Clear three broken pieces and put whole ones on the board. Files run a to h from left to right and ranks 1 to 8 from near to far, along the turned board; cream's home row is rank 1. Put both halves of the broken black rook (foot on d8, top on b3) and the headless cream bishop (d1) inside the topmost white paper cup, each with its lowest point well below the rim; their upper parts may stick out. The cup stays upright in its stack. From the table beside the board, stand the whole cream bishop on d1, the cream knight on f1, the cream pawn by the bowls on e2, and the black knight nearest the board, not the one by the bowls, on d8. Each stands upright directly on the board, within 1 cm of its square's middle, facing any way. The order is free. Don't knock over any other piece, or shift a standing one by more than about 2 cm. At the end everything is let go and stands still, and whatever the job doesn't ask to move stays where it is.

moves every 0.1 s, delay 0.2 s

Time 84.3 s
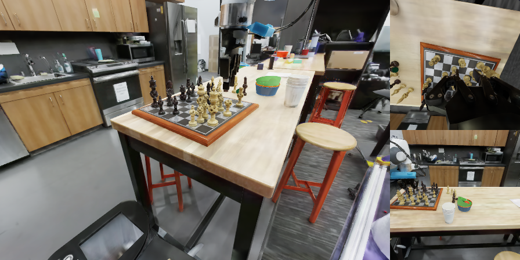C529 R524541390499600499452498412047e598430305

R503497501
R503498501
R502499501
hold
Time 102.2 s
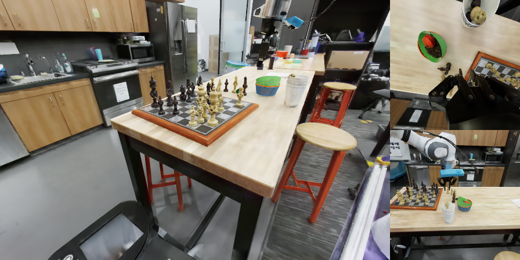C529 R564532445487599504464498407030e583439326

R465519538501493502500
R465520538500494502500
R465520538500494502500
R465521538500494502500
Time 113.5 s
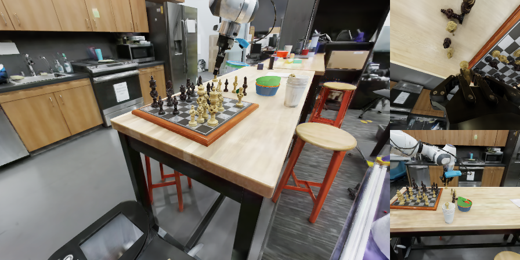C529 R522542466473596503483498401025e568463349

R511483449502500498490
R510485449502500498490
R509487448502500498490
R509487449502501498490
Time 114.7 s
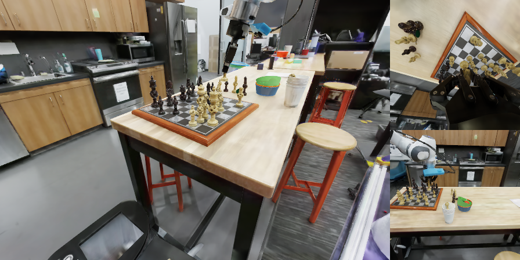C529 R526534422474597500486496401025e587434316

R501494455504503500490
R500495456504503500490
R500497457505503500490
R499499459505503500490
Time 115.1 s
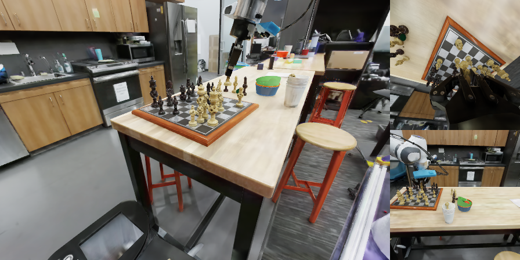C529 R527535406475597499486495401025e596431308

R498503460505503500490
R497506462505503500490
R496509472505503500490
R494512482505503500490
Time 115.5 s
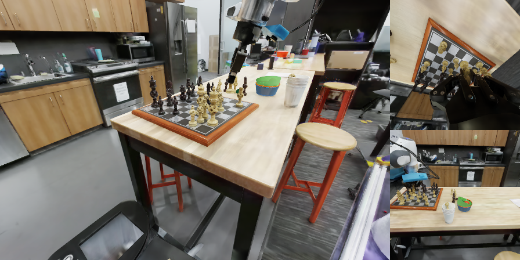C529 R526538391475597499486496401025e604430301

R492518496505503500490
R491521506505503500490
R490520512504503500490
R488518515503503500490
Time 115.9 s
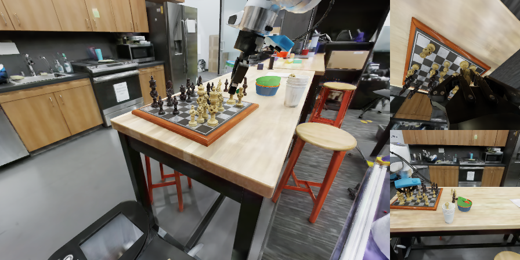C529 R525545383474597500486497401025e606430299

R487516517503503500490
R488513518503502500490
R489511518503502501490
R490506518503502501490
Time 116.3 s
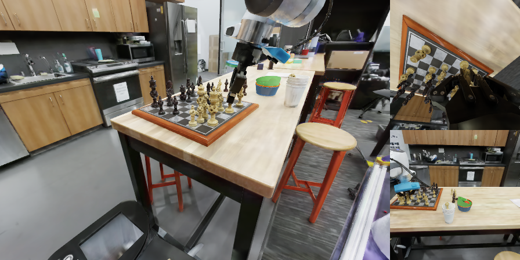C529 R524552382475597501485497401025e603430301

R491504518504501501490
R491503518504501501490
R491504518503501501490
R491505518503502501490
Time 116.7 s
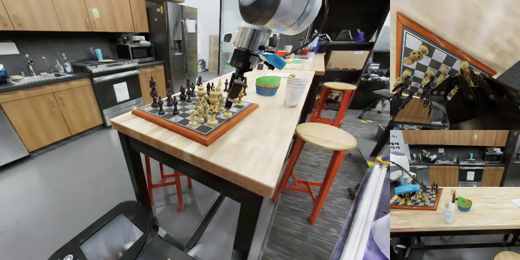C529 R523555383476597501485497401025e600430303

R491503518503502501490
R492500518503501501490
R493499518503501501490
R493499518503501501490
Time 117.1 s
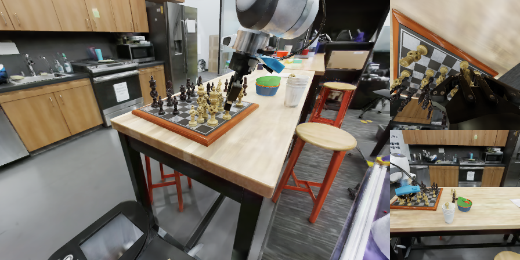C529 R522556383475597501484497401025e598430304

R493499517503501500490
R493499517503501500490
R494499516503501500490
R495499513
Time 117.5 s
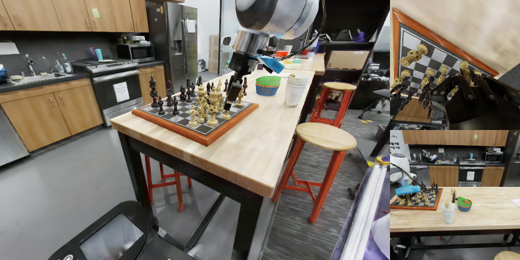C529 R522556384475597502484498401025e598430304

R497499508
R498499503
hold
R500499499
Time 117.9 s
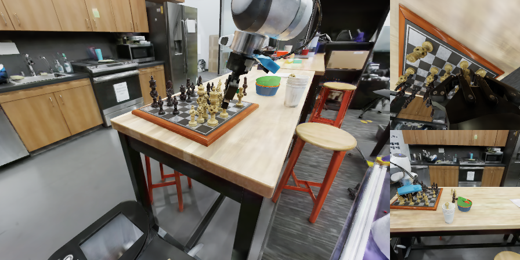C529 R521556387475597504484500401025e596430306

R500499498500500500514
R500498498500500500512
R501498498500500500512
R501498498500500500505
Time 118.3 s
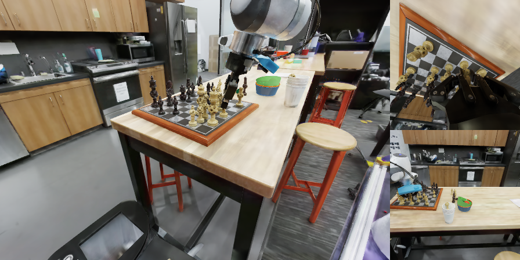C529 R520556388475597504484500401032e595431306

R501498498
R501498498
R501498498
R501498498
R501498498
R501498498
R501499498
R501500498
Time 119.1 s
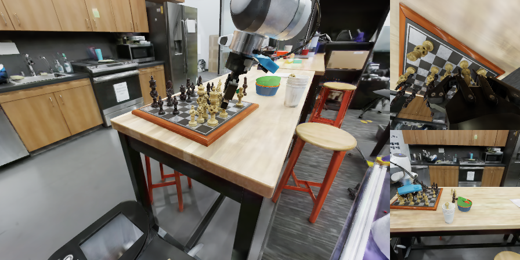C529 R520556388475597504484500401037e595430306

R502500498
R502501498
R501501499
R501500499
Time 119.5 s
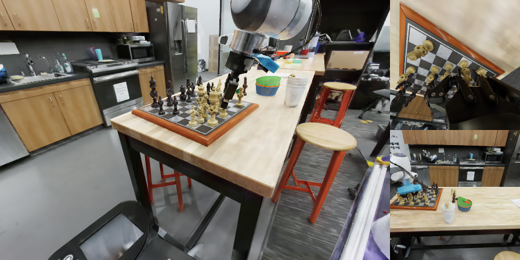C529 R520556387475597504484500401037e596430305

hold
R503489499500500500512
R506477499500500500512
R510464498499500500509
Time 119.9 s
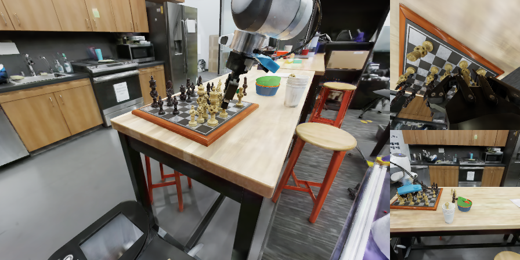C529 R521556387475597504484500401039e597430305

R513455498
R516452504499502501500
R517453511499504500500
R518461523499506499500
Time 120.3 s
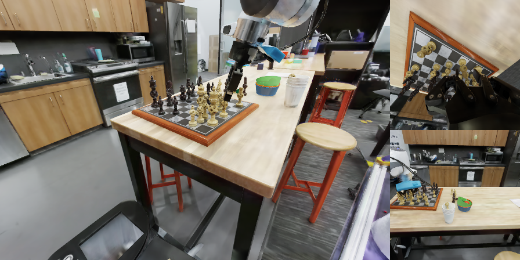C529 R523546387475597504484500401049e603430301

R517469533498508498500
R516479541498510497500
R515486547498511496500
R515494552497512496500
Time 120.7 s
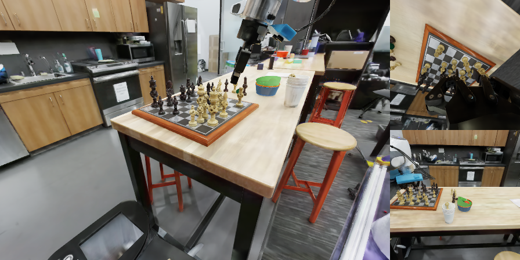C529 R529534393474596506476500403049e608430298

R514499555497513495500
R513503557497513495500
R511505558497514495500
R510506558496514496500
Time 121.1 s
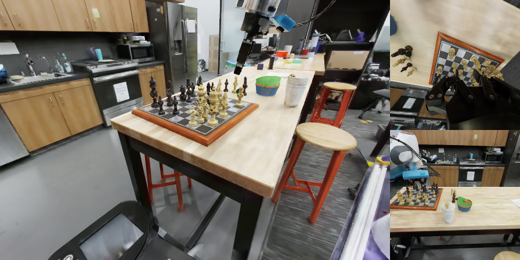C529 R535531405478597508464499407049e604430301

R508507558496514496500
R507508558496515497500
R506509558496515497500
R505510558496515498500
